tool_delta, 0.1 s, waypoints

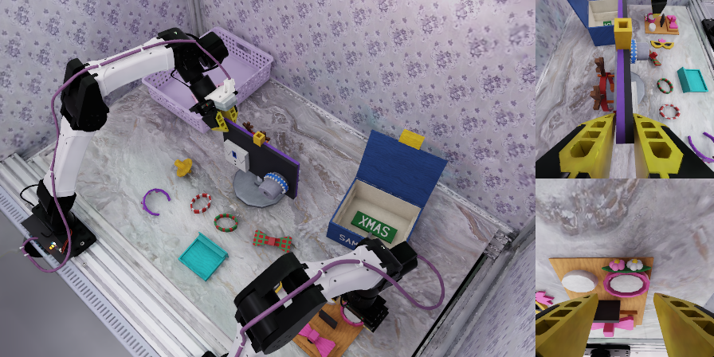R 185 1013 334, -4 100 -5, 73 0 -68, 68. L -105 882 767, 52 71 -47, -65 -3 -76, 18. Camera 1057, 0 82 57, 100 1 0

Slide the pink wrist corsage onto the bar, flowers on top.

R507501502500503501501 L500500500500501500499
